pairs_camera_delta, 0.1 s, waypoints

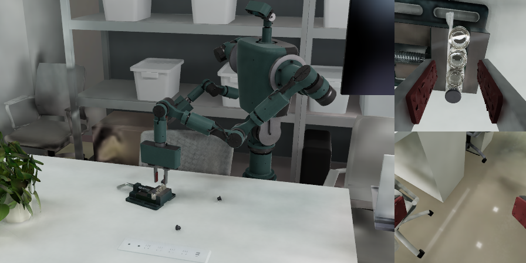R -159 -59 2373, -74 67 -1, -30 -32 90, 86. L -139 185 1772, -1 94 35, 91 16 -38, 31. Camera 870, 0 -94 -34

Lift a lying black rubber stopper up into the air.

R: position x=+0 y=+0 z=+0 rotation rx=-0.1 ry=+0.0 rz=+0.1 | L: position x=+1 y=-35 z=+30 rotation rx=+26.1 ry=+7.1 rz=+7.4 grip=-1
